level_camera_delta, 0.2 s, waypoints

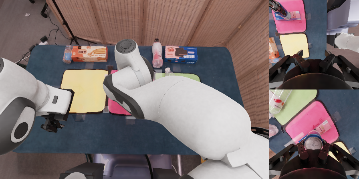R -29 717 298, 0 100 0, -61 0 -80, 61. L -269 546 101, -1 100 -5, -9 -5 -99, 85. Camera 842, 0 94 34, 100 0 0

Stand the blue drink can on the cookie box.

R500500500500500500524
